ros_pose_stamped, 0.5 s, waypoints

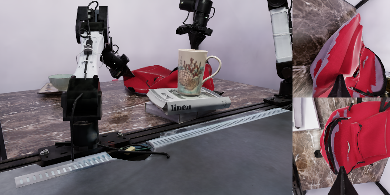R 305 -180 194, 12 18 -98, 99 7 13, 0. L 489 18 71, 8 -82 -57, -38 -55 74, 0. Camera -552 563 269, 83 -49 -25, -51 -86 -1
right_pose: {position: {x: 0.3046, y: -0.1802, z: 0.1945}, orientation: {x: -0.673, y: -0.731, z: -0.109, w: 0.018}}
right_gripper: {position: 0.0000}
left_pose: {position: {x: 0.4895, y: 0.0182, z: 0.0714}, orientation: {x: 0.873, y: -0.158, z: 0.124, w: 0.445}}
left_gripper: {position: 0.0000}

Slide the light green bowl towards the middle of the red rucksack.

right_pose: {position: {x: 0.3117, y: -0.1645, z: 0.1673}, orientation: {x: -0.619, y: -0.778, z: -0.102, w: 0.019}}
right_gripper: {position: 0.0001}
left_pose: {position: {x: 0.4861, y: 0.0165, z: 0.0682}, orientation: {x: 0.873, y: -0.158, z: 0.123, w: 0.445}}
